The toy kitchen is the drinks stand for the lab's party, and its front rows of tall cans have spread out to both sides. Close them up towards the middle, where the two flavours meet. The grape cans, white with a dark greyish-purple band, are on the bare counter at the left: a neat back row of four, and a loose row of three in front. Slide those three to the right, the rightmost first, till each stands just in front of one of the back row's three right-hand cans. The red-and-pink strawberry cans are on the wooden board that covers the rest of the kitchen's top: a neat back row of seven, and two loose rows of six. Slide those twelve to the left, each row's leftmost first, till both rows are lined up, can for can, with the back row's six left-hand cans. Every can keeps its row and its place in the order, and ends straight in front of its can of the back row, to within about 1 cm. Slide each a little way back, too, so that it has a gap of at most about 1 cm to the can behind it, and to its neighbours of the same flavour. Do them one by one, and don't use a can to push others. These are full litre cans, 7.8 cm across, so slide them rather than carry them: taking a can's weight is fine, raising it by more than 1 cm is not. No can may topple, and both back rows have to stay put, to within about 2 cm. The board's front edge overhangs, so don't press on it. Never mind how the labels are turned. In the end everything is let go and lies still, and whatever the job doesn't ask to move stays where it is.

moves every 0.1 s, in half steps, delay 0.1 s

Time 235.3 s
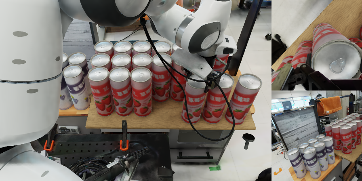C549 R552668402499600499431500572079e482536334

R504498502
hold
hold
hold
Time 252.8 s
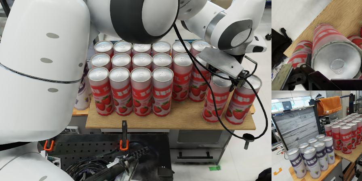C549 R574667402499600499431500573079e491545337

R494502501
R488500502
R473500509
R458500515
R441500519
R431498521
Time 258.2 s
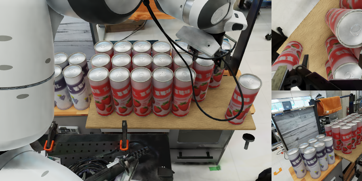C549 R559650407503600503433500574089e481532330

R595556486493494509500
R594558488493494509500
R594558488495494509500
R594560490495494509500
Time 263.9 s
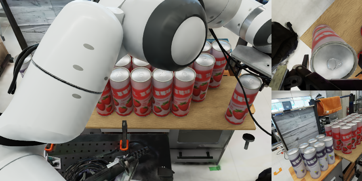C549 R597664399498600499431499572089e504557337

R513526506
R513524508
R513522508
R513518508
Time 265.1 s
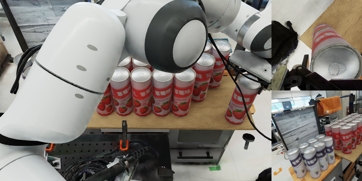C549 R597668400500600500431500572089e504559337

R506496503
R504496502
hold
hold
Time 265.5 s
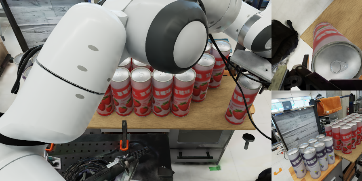C549 R598668400500600500431500572089e504559337

hold
hold
R498500500498500502482
R498498500498500502482
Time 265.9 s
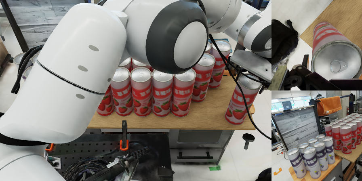C549 R598668400500600500431500572087e505560338

R498494498498500502485
R498490498500500500492
R498488498500500500492
R498486498500500500492
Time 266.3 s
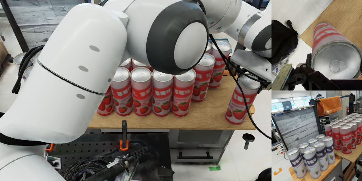C549 R598668400500600500431500572079e505560338

R498486498
R498486498
R498484498
R498484498
R498486498
R498486498
R498486498
R498486498
R498488498
R498490498
R500490500
R500492500
R502492500
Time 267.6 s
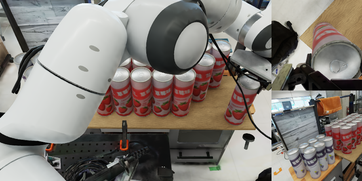C549 R598668400499600500431500572079e505560338

R502492500
R502492500
R502492500
R502492500
R502494500
R502496500
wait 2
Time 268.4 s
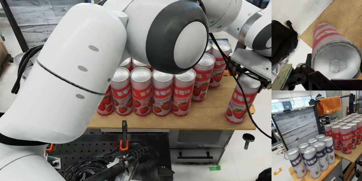C549 R598667400500600500431500572079e505559337

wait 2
R494500501
R487500504
R468500510
R453500518
R434498524
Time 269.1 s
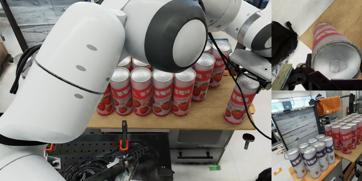C549 R596667400499600500431499572079e503558337

R422498526
R414496527
R410496525
R413496521498506498490
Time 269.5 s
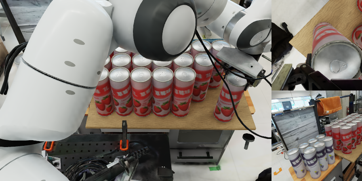C549 R586668404499600500429499570079e498553339

R417496518498506498490
R426496515499506496490
R436494512501506496490
R455494508501506496490
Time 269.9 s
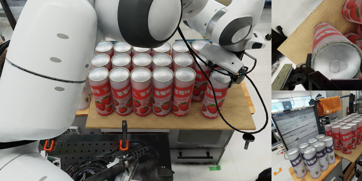C549 R574668407498600500429499570079e493549339

R465494506501506496490
R471494504501506496490
R477494507499506496490
R479494507499506496490
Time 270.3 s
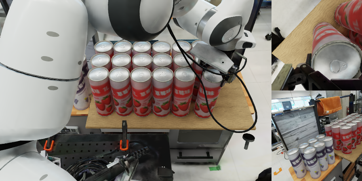C549 R567668409498600500429498571079e489545339

R481496510499506496490
R485496510501506496490
R487496508501506494490
R491494509501506494490
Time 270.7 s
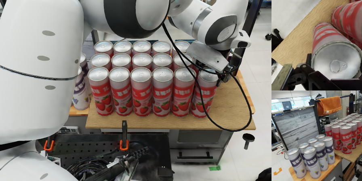C549 R564668409498600500429498571079e488544339

R493494507501506496490
R497496506501506496490
R501498504501506496490
R503500504501506496490
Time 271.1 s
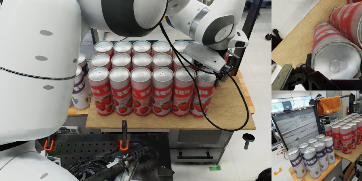C549 R562668409498600500429498571079e487544339

R503500506501506496490
R503500506501506496490
R503500506501506496490
R503500506501506496490
R503500506501506496490
R503500506501506496490
R503500506
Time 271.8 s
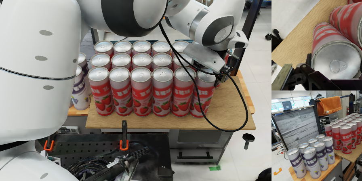C549 R562668409498600500430499571079e487543339

R503500504
R504500502
hold
hold
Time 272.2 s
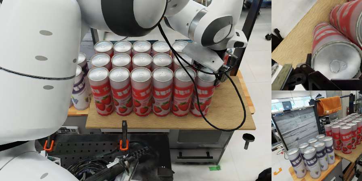C549 R562668410500600500431499573079e487543339

hold
R502498500498498500514
R502498500498498500510
R502492502500500500510
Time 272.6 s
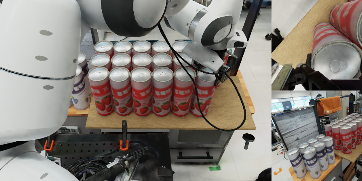C549 R563668410500600500431500572082e487543338

R498496498
R493500491
R490500485494500503500
R488486482491500505500
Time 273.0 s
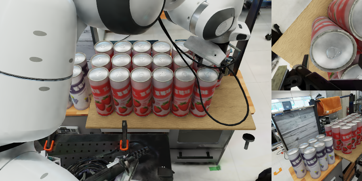C549 R564661413502600503431499572089e486541337

R488472480491500505500
R485450478493500505500
R483434476493500505500
R471422462493500505500
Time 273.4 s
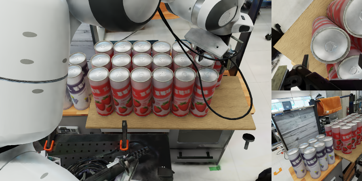C549 R564652412502600503431499572089e484537334

R460416451491500505500
R446424435493500505500
R435432423493500505500
R433452423493500505500
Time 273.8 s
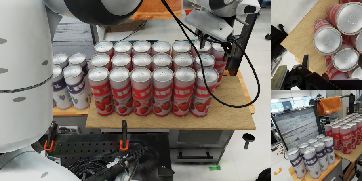C549 R561635408502600503431499572089e480529326

R437468427493500505500
R447492443493500505500
R459508457493500505500
R472522468493500505500
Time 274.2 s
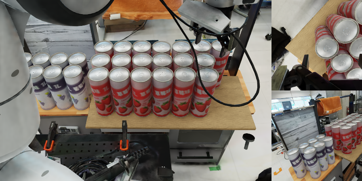C549 R554625400502600503431499572089e474522316

R481530477493500505500
R486534484493500505500
R489534489494500503500
R491532491494500503500
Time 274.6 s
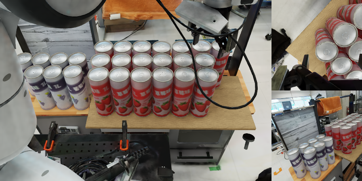C549 R552625398501600503431499572089e473521314

R491530491494500503500
R495528493494500503500
R499522496
R502514500
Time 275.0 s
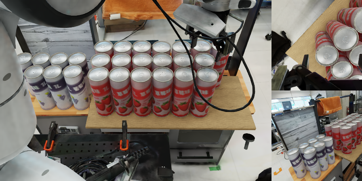C549 R551627397500600501431499572089e473521314

R504506502
R503500504
R505496505
R505494505
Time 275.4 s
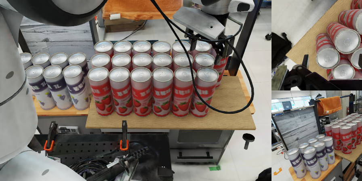C549 R551629396500600500431500572089e473521315

R503496504
R502498502
hold
hold
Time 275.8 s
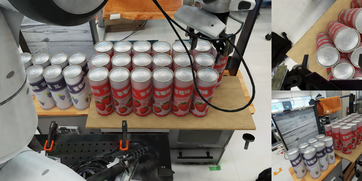C549 R551628397500600500431500572089e473522315

hold
hold
hold
hold
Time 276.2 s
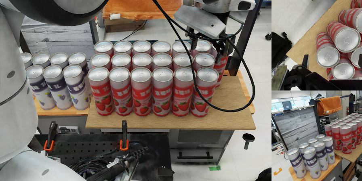C549 R551629397500600499431500572089e473522316

hold
hold
hold
hold
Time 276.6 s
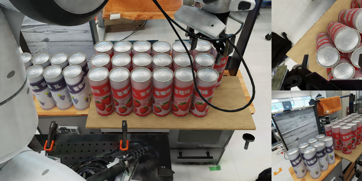C549 R551629397500600499431500572089e473522316

hold
hold
hold
hold
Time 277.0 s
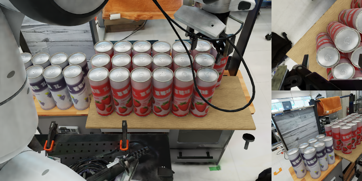C549 R551629397500600499431500572089e473522316

done
